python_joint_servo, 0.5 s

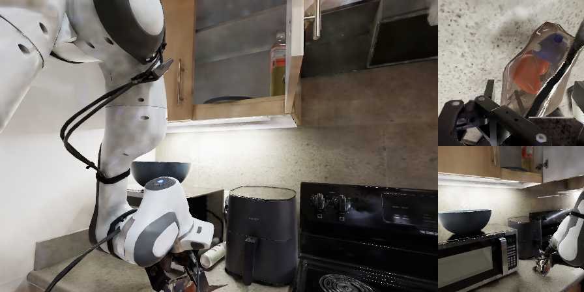R joints -6 18 6 -151 7 201 29, 540 -11 68, 51 -1 -86, 50 82 28, 88. Camera -30 -301 413, 93 37 7, 37 -93 3
arm.servo_j([-0.102, 0.322, 0.110, -2.635, 0.121, 3.506, 0.498])
arm.gripper.move(0.088)

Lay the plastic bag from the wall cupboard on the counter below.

arm.servo_j([-0.117, 0.132, 0.124, -2.745, 0.111, 3.417, 0.511])
